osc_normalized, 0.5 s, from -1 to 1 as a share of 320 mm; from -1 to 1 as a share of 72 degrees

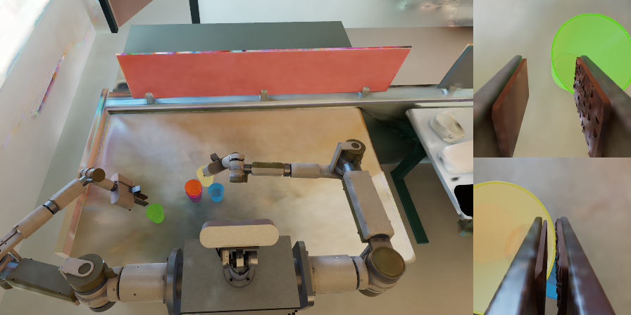R 516 89 229, 36 35 -86, 51 -85 -13, 4. L 420 408 128, 1 -51 -86, -96 -24 14, 27. Camera -141 16 1335, 54 -3 -84, -4 -100 1

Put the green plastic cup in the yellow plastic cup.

[-0.024, 0.162, 0.010, 0.004, -0.001, 0.021, 1.00, 0.000, 0.000, 0.000, 0.000, 0.000, 0.000, 0.38]
